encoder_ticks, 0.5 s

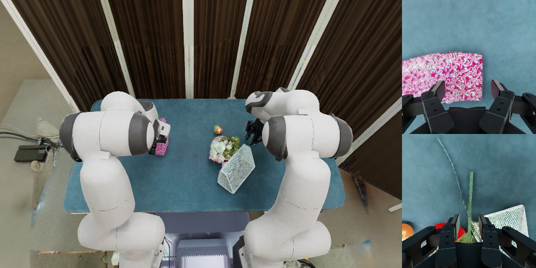R joints 2 24 -7 -122 28 130 -8, 521 -231 79, -17 33 -93, -88 -48 0, 29. L joints 0 17 0 -142 -1 159 54, 474 252 48, 0 -1 -100, -99 14 0, 67. Camera -152 26 1131, 55 0 -83, 3 -100 3
2075,2318,1972,664,2364,3522,1954,29,2044,2238,2053,431,2035,3854,2664,67

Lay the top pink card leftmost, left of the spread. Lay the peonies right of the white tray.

2065,2346,1979,671,2395,3524,1944,30,2039,2273,2052,444,2034,3873,2661,67
